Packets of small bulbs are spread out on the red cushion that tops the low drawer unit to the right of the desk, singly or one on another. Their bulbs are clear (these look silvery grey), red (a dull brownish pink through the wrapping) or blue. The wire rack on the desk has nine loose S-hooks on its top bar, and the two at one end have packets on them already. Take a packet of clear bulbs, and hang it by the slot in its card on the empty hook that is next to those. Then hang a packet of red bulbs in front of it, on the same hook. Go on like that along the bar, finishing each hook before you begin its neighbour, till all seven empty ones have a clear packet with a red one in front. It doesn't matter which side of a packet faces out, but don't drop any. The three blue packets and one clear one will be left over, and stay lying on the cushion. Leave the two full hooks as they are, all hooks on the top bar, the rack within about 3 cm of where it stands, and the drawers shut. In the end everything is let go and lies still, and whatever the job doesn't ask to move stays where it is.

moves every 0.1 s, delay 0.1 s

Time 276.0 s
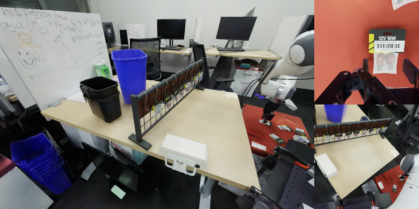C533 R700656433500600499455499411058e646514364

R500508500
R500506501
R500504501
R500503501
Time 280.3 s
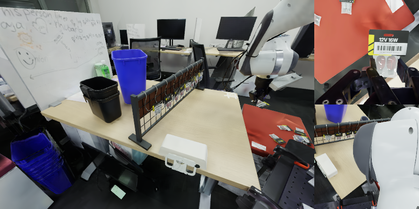C533 R643597405521597510407523473037e592460318

R462494504509516509490e493497484
R457493503509518510490e492497482
R451492502509520512490e492497479
R445492501509522514490e492497477
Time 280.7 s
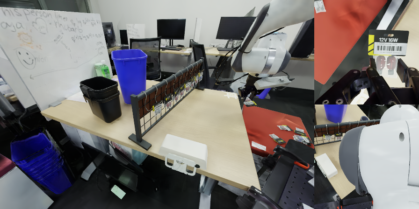C533 R630595407514598517401515496037e589459313

R443491498509524516490e492497476
R440490495508526517490e493496474
R436489491506527519490e495496472
R436489487504528521490e496496472
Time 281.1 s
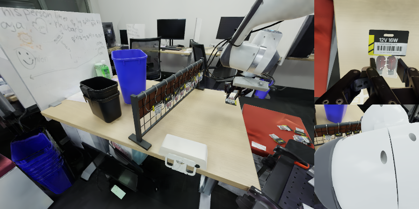C533 R602591407498596528408487537037e585458302

R435488484503528523490e497496471
R435489480501528524490e499496471
R436489475499528524490e500496471
R438488472497527524490e502496471
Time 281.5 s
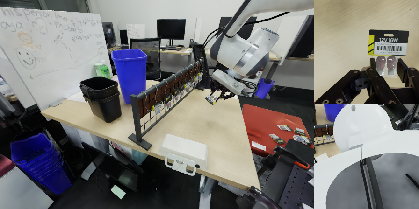C533 R578587402481592534435462566037e584457292

R441488469495526524490e504496472
R444488466492526524490e506496474
R448489465491525524490e507496475
R452489463490523523490e508496476
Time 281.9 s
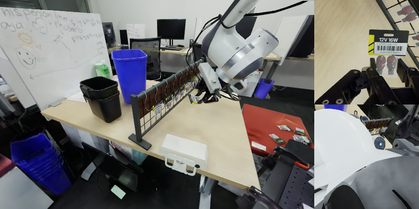C533 R549582388462584539488454588037e585456280

R457490463489522521490e508497478
R462491463488520519490e509497480
R466492464488517518490e509497482
R471493467488516517490e509497485
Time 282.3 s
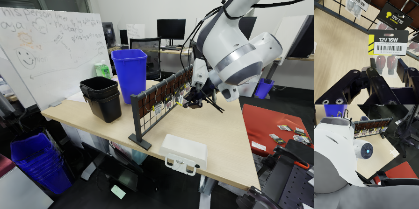C533 R532579375450578539524469592037e587455271

R477494470488514514490e509497488
R482495474490511511490e508497490
R486496479492509509490e507498492
R491497485494507507490e505498494
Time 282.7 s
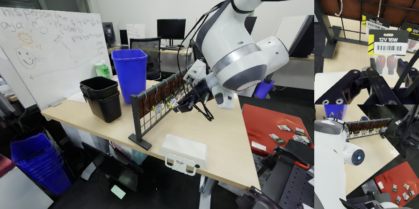C533 R519576362441572537548494587037e590454265

R496498491497504503490e504498498
R500499496e503498500
R502500499
R502501499
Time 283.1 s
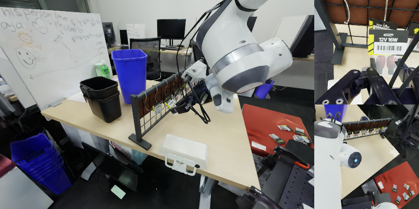C533 R517575359440570538552499585037e591454264

R502501499
hold
hold
hold
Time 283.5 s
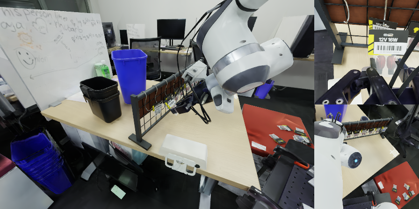C533 R517575359440570538553500585037e591454264

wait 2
R492498505
R484496509
R484498511
R491503507
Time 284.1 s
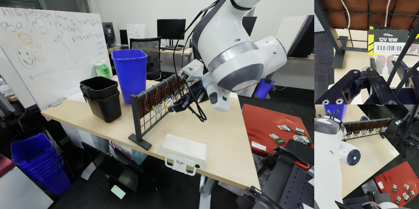C533 R514574361439570538553500585037e590454265

R497508502
R496507502
R496506504
R496507504
